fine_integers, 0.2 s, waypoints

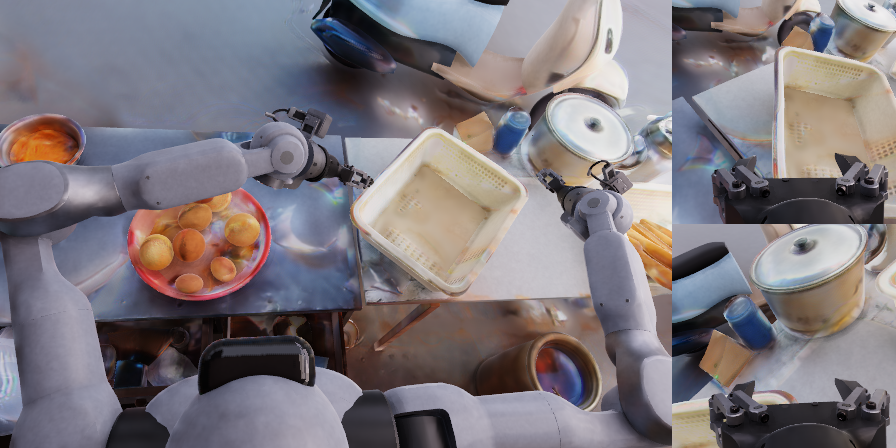R 545 -747 293, 68 -32 -66, -63 -71 -31, 89. L 540 -222 336, 33 -64 -69, -67 -68 31, 89. Camera -6 0 1096, 47 -18 -86, -10 -98 16
54535,-74707,29313,26000,-11893,12864,8917,53957,-22244,33568,23414,-7922,7646,8860

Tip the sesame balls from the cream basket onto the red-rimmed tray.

done
